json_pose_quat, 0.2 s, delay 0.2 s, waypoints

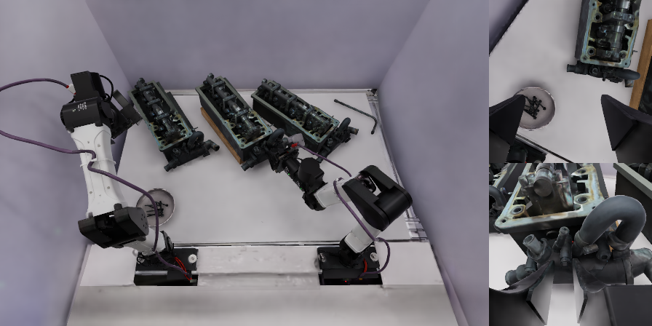R 349 -55 132, 83 55 -3, 54 -82 -18, 22. L 318 404 311, 55 26 -80, 63 -75 19, 86. Camera -169 40 963, 49 0 -87, -1 -100 -1
{"right": {"position": [0.349, -0.055, 0.132], "rotation": [0.259, -0.703, -0.146, -0.646], "gripper": 0.022}, "left": {"position": [0.318, 0.404, 0.311], "rotation": [0.018, -0.880, -0.351, -0.319], "gripper": 0.086}}

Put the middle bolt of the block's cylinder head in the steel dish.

{"right": {"position": [0.349, -0.056, 0.131], "rotation": [0.258, -0.707, -0.148, -0.642]}, "left": {"rotation": [0.016, -0.882, -0.346, -0.319]}}
